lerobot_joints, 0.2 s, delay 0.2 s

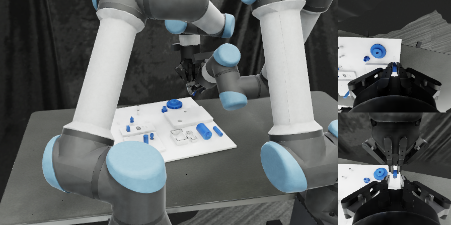R joints -175 -62 127 -200 -86 -4, 596 -51 86, 69 12 -71, 17 -99 0, 33. L joints -213 -51 74 -105 -98 -42, 633 -44 91, -20 -4 -98, 17 -98 0, 11. Camera -603 313 661, 86 -19 -47, -21 -98 0
{"right_j1.pos": -175.0, "right_j2.pos": -61.7, "right_j3.pos": 126.8, "right_j4.pos": -199.9, "right_j5.pos": -86.3, "right_j6.pos": -3.5, "right_grip.pos": 38, "left_j1.pos": -212.7, "left_j2.pos": -50.6, "left_j3.pos": 74.1, "left_j4.pos": -104.9, "left_j5.pos": -98.3, "left_j6.pos": -42.4, "left_grip.pos": 13}

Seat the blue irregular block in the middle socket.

{"right_j1.pos": -175.2, "right_j2.pos": -64.1, "right_j3.pos": 128.6, "right_j4.pos": -199.1, "right_j5.pos": -86.1, "right_j6.pos": -3.7, "right_grip.pos": 40, "left_j1.pos": -212.7, "left_j2.pos": -50.7, "left_j3.pos": 73.8, "left_j4.pos": -104.5, "left_j5.pos": -98.3, "left_j6.pos": -42.4, "left_grip.pos": 0}
